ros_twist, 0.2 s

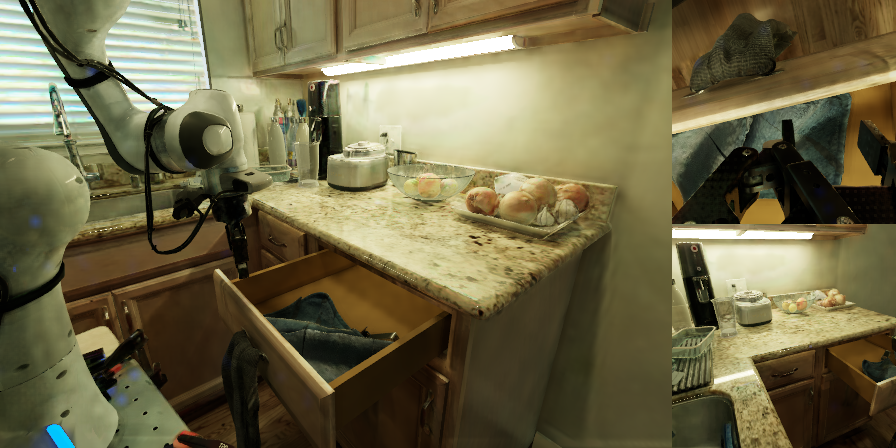R 347 70 1, 2 -5 -100, 46 89 -4, 51. Camera 14 -487 318, 71 62 -34, 65 -76 -2

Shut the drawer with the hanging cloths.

twist: {linear: {x: -0.038, y: 0.122, z: -0.008}, angular: {x: 0.00, y: 0.06, z: 0.38}}
gripper: {position: 0.051}
